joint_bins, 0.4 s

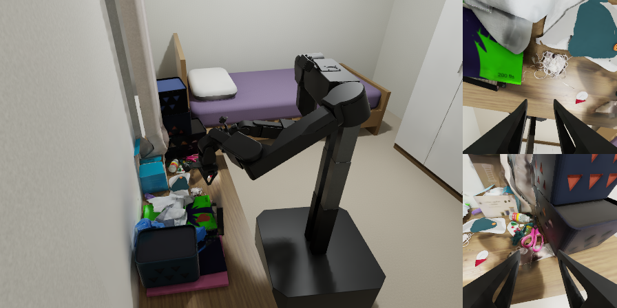R joints 4 5 0 -104 -5 0 32, 444 -227 99, 92 1 -38, 1 -100 -1, 60. L joints 63 -11 -84 73 95 78 -57, 491 60 76, 3 3 -100, 30 -95 -2, 42. Camera 496 1074 904, -9 -82 -56, -99 11 0

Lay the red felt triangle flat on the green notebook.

128 128 128 128 128 128 128 155 113 174 153 91 122 151 149 111
